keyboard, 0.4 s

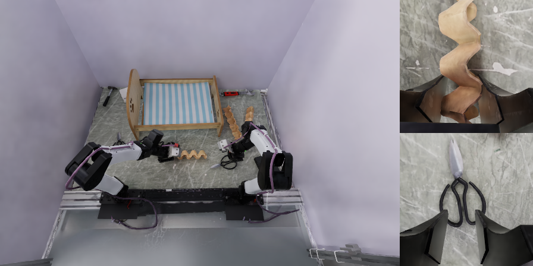R 218 908 389, -55 82 -13, -21 2 98, 39. L -95 951 411, 71 69 14, 1 18 -98, 42. Camera 974, 5 86 51, 100 -6 0

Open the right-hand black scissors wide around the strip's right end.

R> d1 f21 s1 q4 x1 L> x2
